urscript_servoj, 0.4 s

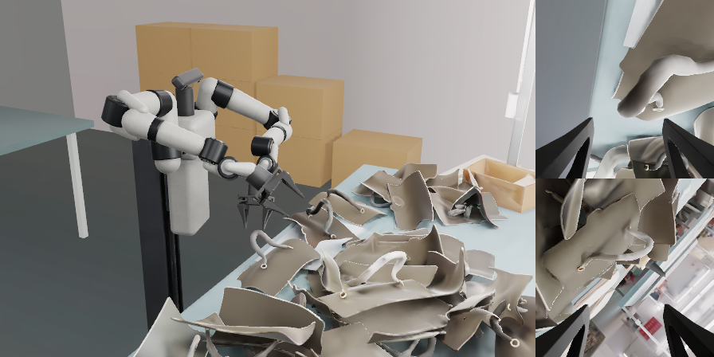R joints -101 89 -100 -104 -24 -2 -17, 489 -398 287, 83 -5 -56, 50 51 70, 59. L joints -65 7 -72 -110 -113 -66 -6, 326 -197 120, 5 -43 -90, 100 2 5, 55. Torso joints 543. Base. Camera 770 -1699 844, -24 91 -34, 97 26 0
servoj([-1.7667, 1.5530, -1.7398, -1.8157, -0.4126, -0.0407, -0.2910]) # right
rq_move(87) # right
servoj([-1.1352, 0.1223, -1.2615, -1.9199, -1.9756, -1.1536, -0.1093]) # left
rq_move(99) # left
set_torso([0.543])
set_base([0.000, 0.000, 0.0000])

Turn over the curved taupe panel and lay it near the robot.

rq_move(84) # right
servoj([-1.0927, 0.0460, -1.3478, -1.8068, -2.0506, -1.0671, -0.0839]) # left
rq_move(211) # left
set_base([0.000, 0.000, 0.0001])
